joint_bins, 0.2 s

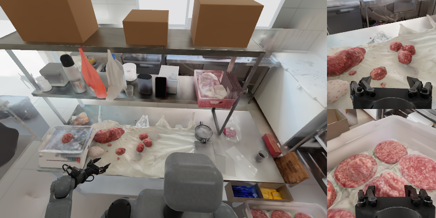R joints 36 -66 -81 83 57 -24 -28, -67 -821 -25, 42 -45 -79, -63 -77 10, 61. L joints 133 -48 -113 -123 -53 34 49, 302 439 192, 76 -33 -56, -40 -92 -1, 83. Camera -116 35 1145, 70 2 -72, 5 -100 1

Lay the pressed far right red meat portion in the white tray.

128 128 128 127 128 129 127 142 128 128 128 128 128 128 128 239
